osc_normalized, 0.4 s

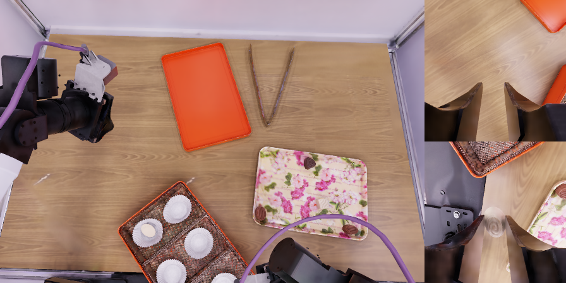R 74 -145 121, -9 38 -92, 98 19 -2, 28. L 381 244 197, 50 -28 -82, -49 -87 -1, 29. Camera 171 3 752, 29 1 -96, 3 -100 0

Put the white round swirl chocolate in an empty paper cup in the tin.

[-0.118, 0.209, 0.003, 0.003, 0.002, 0.084, 0.47, 0.000, 0.000, 0.000, 0.000, 0.000, 0.000, 0.35]
